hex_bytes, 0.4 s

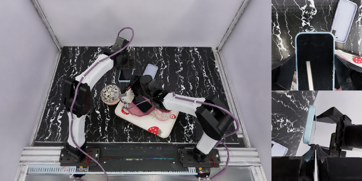R -23 778 534, -67 39 63, -35 -92 19, 2. L -50 807 627, 23 80 56, 97 -20 -12, 75. Camera 959, 0 86 50, 100 0 0

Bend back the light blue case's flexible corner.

8017FC800800800800FC78008008008008008009B8
